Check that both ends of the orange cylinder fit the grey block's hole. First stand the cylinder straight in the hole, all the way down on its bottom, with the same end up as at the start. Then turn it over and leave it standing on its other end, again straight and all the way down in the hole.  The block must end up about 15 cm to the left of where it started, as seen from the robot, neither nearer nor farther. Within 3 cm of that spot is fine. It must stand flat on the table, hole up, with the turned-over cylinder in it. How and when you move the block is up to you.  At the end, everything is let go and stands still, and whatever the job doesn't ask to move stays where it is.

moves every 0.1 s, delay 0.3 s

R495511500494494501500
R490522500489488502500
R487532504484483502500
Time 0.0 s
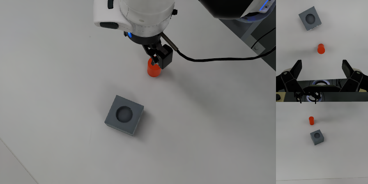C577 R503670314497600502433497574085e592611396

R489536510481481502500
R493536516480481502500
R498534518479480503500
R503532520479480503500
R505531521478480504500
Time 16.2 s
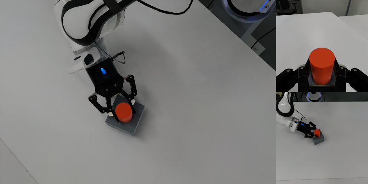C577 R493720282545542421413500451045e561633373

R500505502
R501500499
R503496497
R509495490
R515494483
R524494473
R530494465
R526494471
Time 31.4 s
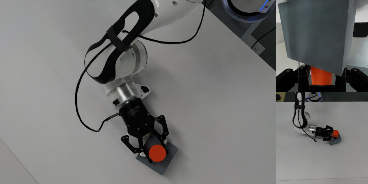C577 R517721253549499413587500549049e555642367

R486479524500500501510
R485475527
R486457530
R488442531
R495447523
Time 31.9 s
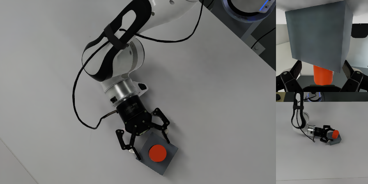C577 R513722257549500413587499549086e554642369

R501459517
R507475511
R511486507
R510490506
R509490506
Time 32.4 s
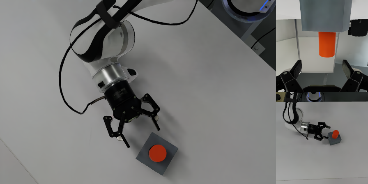C577 R508710263550500413587500550086e555638374

R508489505
R505490504
R503493502
R501497501
hold
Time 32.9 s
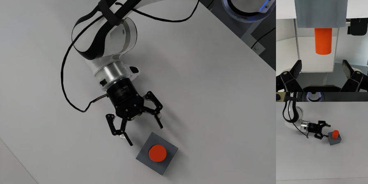C577 R510709265550500413587499550086e556636374

R498502498
R497503498
R497502497
R497502497
R497502497
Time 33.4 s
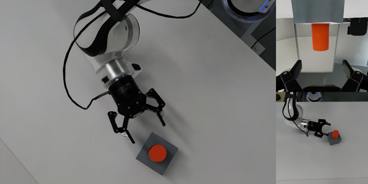C577 R511707266550500413587500550086e558634375

R498503498
R498503498
R498503498
R498502498
R498501498
R498500498
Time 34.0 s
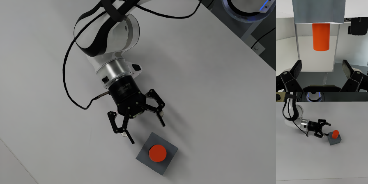C577 R511707265549500413587500549086e557634375

R498499498
R499499499
hold
hold
hold
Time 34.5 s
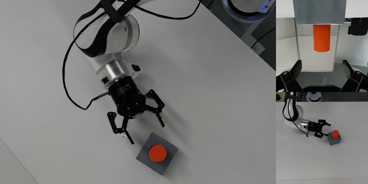C577 R510707265549500413587500549086e557634375

hold
hold
hold
hold
hold
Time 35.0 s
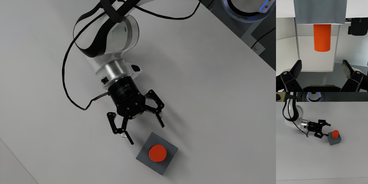C577 R510707265549500413587500549086e557635375

hold
hold
hold
hold
hold
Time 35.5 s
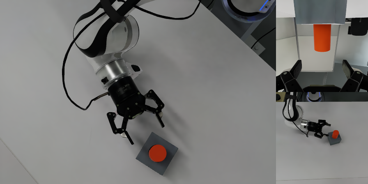C577 R510707265549500413587500549086e557635375

hold
